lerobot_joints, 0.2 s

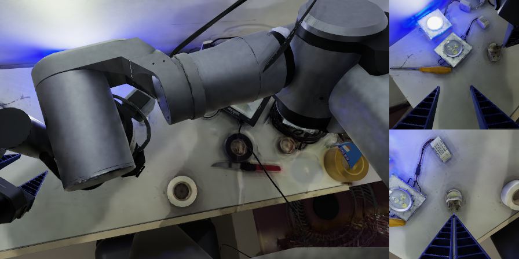R joints -72 -15 77 -102 -59 90 54, 218 50 73, 6 -6 -100, -68 -74 0, 5. L joints 32 55 -9 -143 38 45 98, 223 199 94, 48 -41 -78, -66 -75 -1, 55. Camera 135 6 623, 20 -20 -96, -17 -97 17
{"right_j1.pos": -72.0, "right_j2.pos": -15.1, "right_j3.pos": 77.3, "right_j4.pos": -101.6, "right_j5.pos": -59.3, "right_j6.pos": 90.5, "right_j7.pos": 53.9, "right_grip.pos": 4, "left_j1.pos": 31.8, "left_j2.pos": 54.7, "left_j3.pos": -9.5, "left_j4.pos": -142.8, "left_j5.pos": 38.4, "left_j6.pos": 45.1, "left_j7.pos": 97.5, "left_grip.pos": 53}

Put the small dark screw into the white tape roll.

{"right_j1.pos": -72.5, "right_j2.pos": -15.2, "right_j3.pos": 77.6, "right_j4.pos": -101.7, "right_j5.pos": -59.5, "right_j6.pos": 90.1, "right_j7.pos": 54.1, "right_grip.pos": 1, "left_j1.pos": 31.8, "left_j2.pos": 54.7, "left_j3.pos": -9.5, "left_j4.pos": -142.8, "left_j5.pos": 38.4, "left_j6.pos": 45.1, "left_j7.pos": 97.5, "left_grip.pos": 53}
